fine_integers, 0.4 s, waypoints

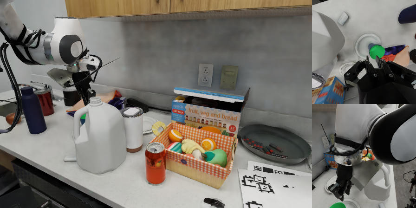R 477 382 153, 15 17 -97, -4 99 17, 32. Camera 178 -348 448, 64 67 -38, 72 -70 -1
47706,38236,15267,-371,29756,2541,3202

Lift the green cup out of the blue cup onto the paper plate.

48181,39161,9603,-253,29579,2625,3179
